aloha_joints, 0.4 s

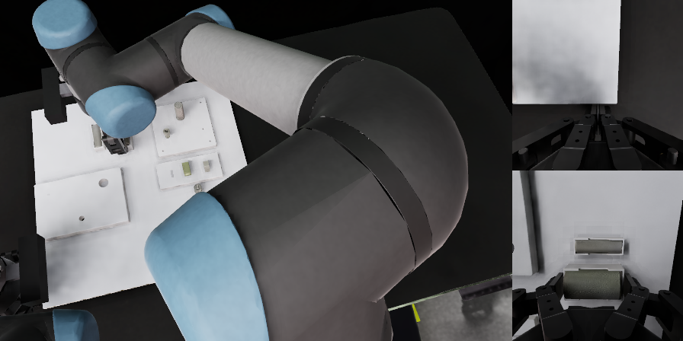R joints -158 -50 82 -123 -88 -67, 608 145 36, 0 3 -100, 100 -2 0, 64. L joints -190 -90 145 -145 -90 80, 344 325 24, 0 0 -100, -100 1 0, 1. Camera 149 4 760, 40 -11 -91, -26 -96 0
[-3.317, -1.568, 2.526, -2.524, -1.572, 1.404, 0.01, -2.761, -0.867, 1.425, -2.147, -1.538, -1.175, 0.75]

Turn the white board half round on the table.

[-3.315, -1.576, 2.531, -2.522, -1.573, 1.406, 0.00, -2.756, -0.862, 1.424, -2.142, -1.538, -1.175, 0.28]
